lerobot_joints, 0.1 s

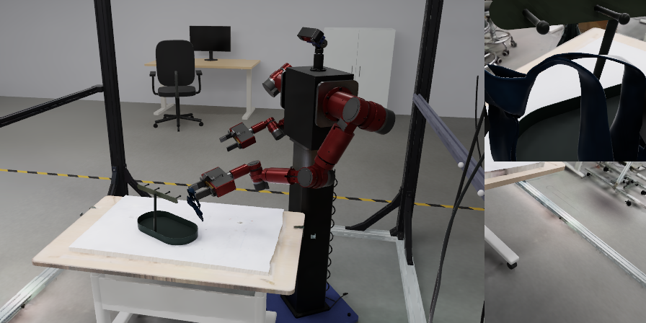R joints 53 -92 77 115 -51 -15 -155, 294 -426 180, 93 1 -36, 12 -95 30, 78. L joints -111 -105 158 -55 64 69 -102, 605 143 184, 96 11 -26, 13 -99 5, 61. Camera 984 1741 909, -32 -88 -34, -94 34 0
{"right_j1.pos": 53.2, "right_j2.pos": -92.3, "right_j3.pos": 77.0, "right_j4.pos": 115.4, "right_j5.pos": -50.7, "right_j6.pos": -14.7, "right_j7.pos": -154.7, "right_grip.pos": 100, "left_j1.pos": -111.0, "left_j2.pos": -104.6, "left_j3.pos": 157.8, "left_j4.pos": -55.1, "left_j5.pos": 64.3, "left_j6.pos": 68.6, "left_j7.pos": -101.5, "left_grip.pos": 78}

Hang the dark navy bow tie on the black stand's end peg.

{"right_j1.pos": 53.2, "right_j2.pos": -92.3, "right_j3.pos": 77.0, "right_j4.pos": 115.4, "right_j5.pos": -50.7, "right_j6.pos": -14.7, "right_j7.pos": -154.7, "right_grip.pos": 100, "left_j1.pos": -109.1, "left_j2.pos": -105.9, "left_j3.pos": 152.4, "left_j4.pos": -54.7, "left_j5.pos": 70.6, "left_j6.pos": 64.9, "left_j7.pos": -99.5, "left_grip.pos": 75}
